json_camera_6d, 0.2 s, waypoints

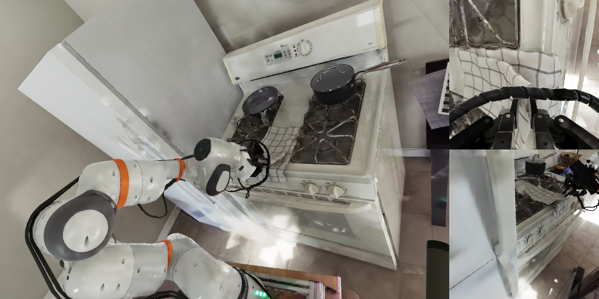R 161 50 938, 66 15 73, -10 99 -11, 18. Camera 735, -53 -62 -59
{"arm": {"position": [0.161, 0.050, 0.938], "rotation": [0.741, -0.001, -0.672, -0.097, 0.989, -0.109], "gripper": 0.018}}

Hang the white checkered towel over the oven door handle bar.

{"arm": {"position": [0.162, 0.049, 0.939], "rotation": [0.741, 0.001, -0.671, -0.098, 0.989, -0.107], "gripper": 0.000}}
